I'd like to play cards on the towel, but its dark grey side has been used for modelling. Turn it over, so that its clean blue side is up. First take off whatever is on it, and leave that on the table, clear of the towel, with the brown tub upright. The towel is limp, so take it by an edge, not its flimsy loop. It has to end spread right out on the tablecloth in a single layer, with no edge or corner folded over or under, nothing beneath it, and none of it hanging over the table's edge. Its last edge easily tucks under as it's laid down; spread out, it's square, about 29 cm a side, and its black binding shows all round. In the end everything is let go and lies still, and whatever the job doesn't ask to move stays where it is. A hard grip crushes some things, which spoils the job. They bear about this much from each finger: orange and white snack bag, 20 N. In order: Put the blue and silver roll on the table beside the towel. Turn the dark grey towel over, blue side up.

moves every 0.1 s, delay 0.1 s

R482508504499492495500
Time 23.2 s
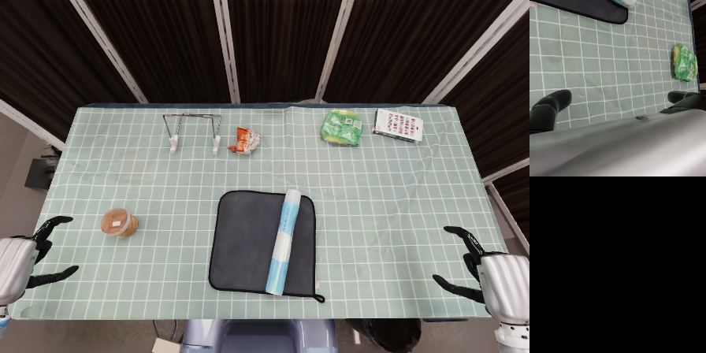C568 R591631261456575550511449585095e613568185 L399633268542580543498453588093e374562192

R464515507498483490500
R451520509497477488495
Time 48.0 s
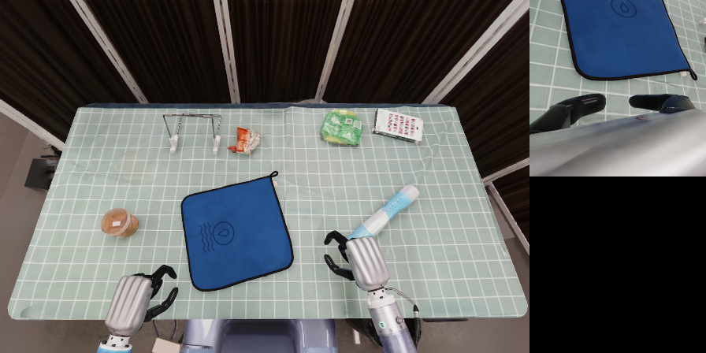C568 R538658267430566525501466594023e599598206 L447659249568567530492467594020e387599191

hold
hold
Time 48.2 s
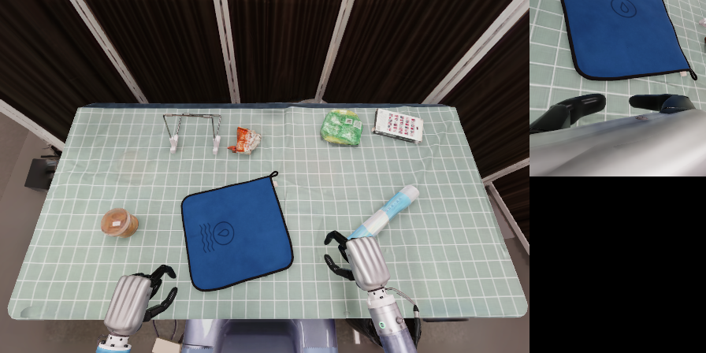C568 R538658267430566525501466594023e599598206 L447659249568567530492467594020e387599191

hold
hold
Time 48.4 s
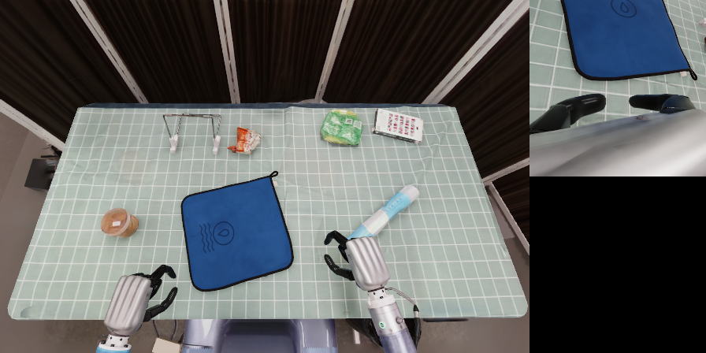C568 R538658267430566525501466594023e599598206 L447659249568567530492467594020e387599191

hold
hold
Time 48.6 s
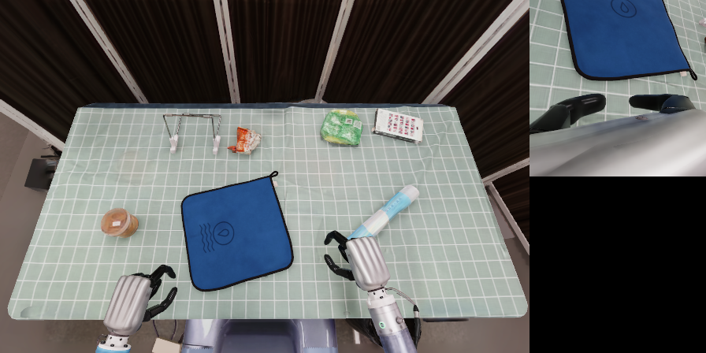C568 R538658267430566525501466594023e599598206 L447659249568567530492467594020e386599191

hold
hold
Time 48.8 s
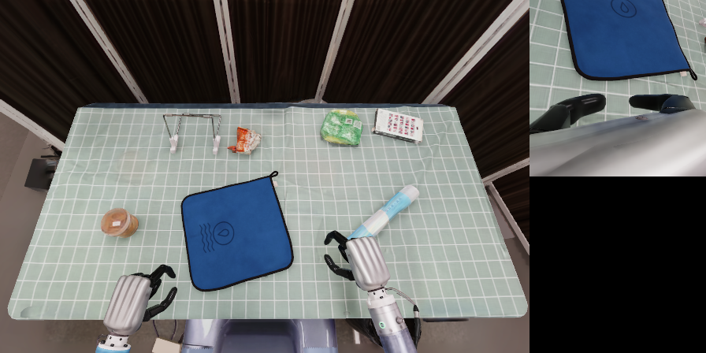C568 R538658267430566525501466594023e599598206 L447659249568567530492467594020e386599191

hold
hold
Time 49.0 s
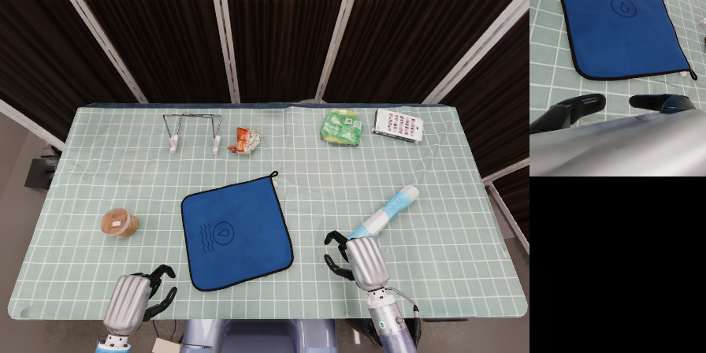C568 R538658267430566525501466594023e599598206 L447659249568567530492467594020e386599191

hold
hold
